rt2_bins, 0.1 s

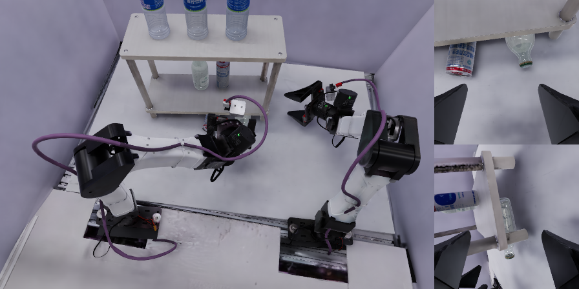R 437 -217 85, 69 63 -36, -16 -35 -92, 88. L 286 -1 116, 89 -9 -44, -9 -100 2, 88. Camera -138 25 828, 46 2 -89, 8 -100 2

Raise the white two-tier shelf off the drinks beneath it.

0 133 130 126 132 129 133 0 132 124 123 130 127 130 0
